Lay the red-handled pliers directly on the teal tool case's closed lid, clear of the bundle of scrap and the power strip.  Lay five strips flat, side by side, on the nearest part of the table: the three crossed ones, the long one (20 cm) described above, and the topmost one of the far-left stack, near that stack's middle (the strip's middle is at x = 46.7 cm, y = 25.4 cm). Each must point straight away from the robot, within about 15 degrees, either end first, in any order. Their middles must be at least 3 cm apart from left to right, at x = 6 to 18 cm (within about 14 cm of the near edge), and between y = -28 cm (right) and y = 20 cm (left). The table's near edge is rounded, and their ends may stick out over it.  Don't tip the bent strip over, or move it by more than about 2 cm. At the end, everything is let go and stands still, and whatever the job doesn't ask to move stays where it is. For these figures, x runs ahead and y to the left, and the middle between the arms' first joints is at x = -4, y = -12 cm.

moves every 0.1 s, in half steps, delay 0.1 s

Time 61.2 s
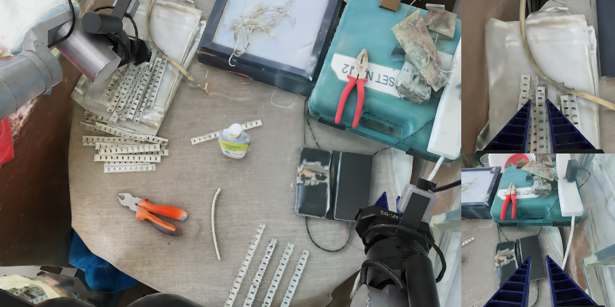C576 R569704278525564573594500467024e531693182 L446744374518586548593500464024e409647293

hold
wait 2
L504510503
L505522504
L503524501
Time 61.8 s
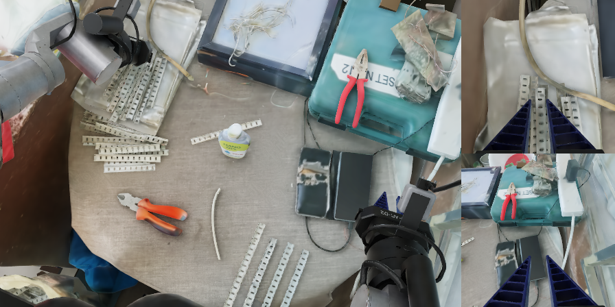C576 R569704278525564573594500467024e531693182 L447746374518586548593500464024e410649292

L498520501
L501514502
L501510502
L501504502502498499482
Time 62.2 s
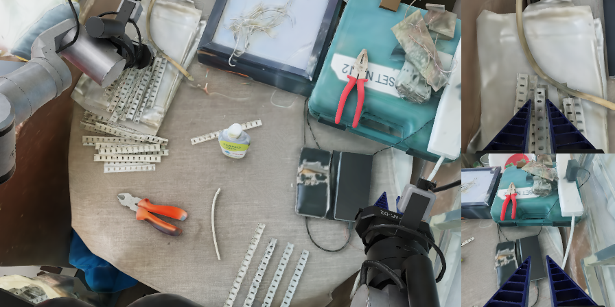C576 R569704278525564573594500467024e531693182 L447750374518586548593500464024e413652292

L500500500502498499482
L501500497500502500491
L497500499500502500493
L498500501499500498493
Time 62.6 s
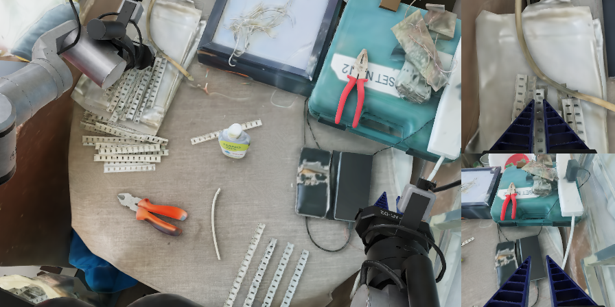C576 R569704278525564573594500467024e531693182 L447750374519585549593500464014e413652292

L498500501500498500493
L500486500
L505472497
L501452502
